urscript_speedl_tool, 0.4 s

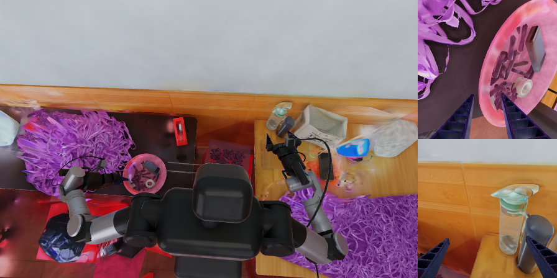R 354 1119 413, -19 29 94, 98 2 20, 103. L -449 1287 199, 54 82 18, 78 -57 25, 40. Camera 1333, 1 95 32, 100 -1 0

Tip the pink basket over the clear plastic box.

speedl(in_tool([0.000, 0.000, 0.000, 0.00, 0.00, 0.00]), a=5) # right
rq_move(0) # right
speedl(in_tool([0.000, 0.001, 0.028, 0.00, 0.00, 0.01]), a=5) # left
rq_move(255) # left
